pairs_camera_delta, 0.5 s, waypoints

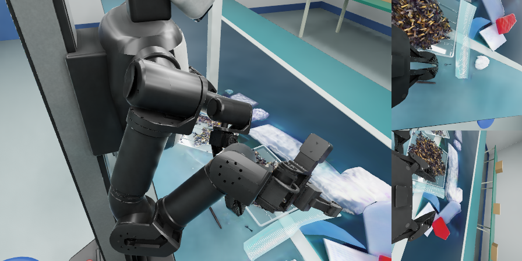R 323 162 748, 66 20 72, 57 50 -66, 92. L 139 264 928, 23 95 23, -84 31 -44, 8. Camera 812, 0 -79 -61

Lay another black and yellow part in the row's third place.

L: position x=+5 y=+8 z=+8 rotation rx=+0.9 ry=+0.3 rz=-0.3 grip=-8
